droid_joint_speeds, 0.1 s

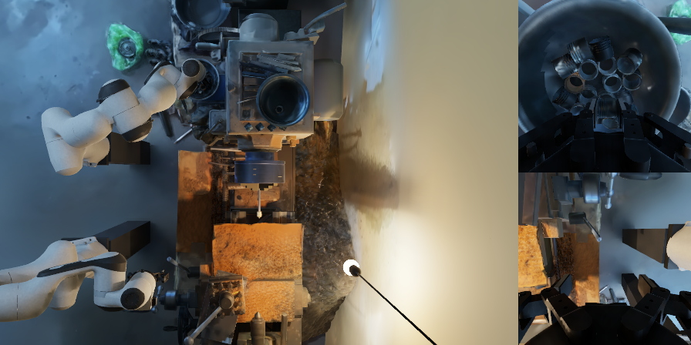R joints -1 -39 -1 -154 0 111 45, 321 -253 309, -5 1 -100, -100 1 5, 85. L joints 14 49 17 -116 -26 166 146, 464 599 -79, 0 14 -99, -63 77 10, 24. Camera 689 141 1981, 3 0 -100, 100 1 3

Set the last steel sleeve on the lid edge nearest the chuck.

[0.00, 0.00, 0.00, 0.00, 0.00, 0.00, 0.00, 0.00, -0.08, -0.15, 0.07, -0.11, 0.03, -0.06, -0.03, 1.00]
